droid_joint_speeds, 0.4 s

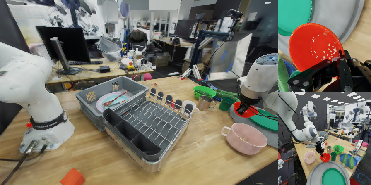R joints -21 20 10 -140 -67 155 32, 467 -112 94, 9 -36 -93, -30 88 -37, 4. Camera 193 573 520, 80 -25 -55, -28 -96 2

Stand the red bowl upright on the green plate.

[-0.14, -0.01, -0.15, -0.02, -0.09, 0.14, -0.16, 1.00]
